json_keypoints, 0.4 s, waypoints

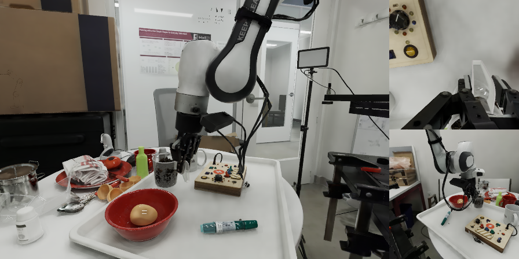R 595 12 105, 14 -1 -99, 10 100 0, 26. Camera 345 492 322, 40 -90 -19, -91 -41 0
{"arm": {"points": [578.7, 13.8, 223.9, 593.2, -10.8, 105.1, 597.7, 35.3, 105.1]}}

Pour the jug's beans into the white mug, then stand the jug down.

{"arm": {"points": [575.2, 14.4, 232.6, 590.6, 3.0, 113.8, 592.4, 23.2, 113.8]}}
